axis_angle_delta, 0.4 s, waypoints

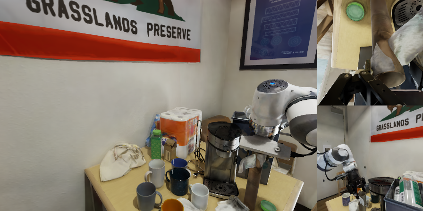R 491 -95 256, 16 -44 -88, 96 28 3, 60. Camera 299 584 600, 76 -61 -22, -63 -78 0

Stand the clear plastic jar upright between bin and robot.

position: 0.2 0.1 7.8; rotation: 0.17 -0.03 -0.98 11.8; gripper: 7.6
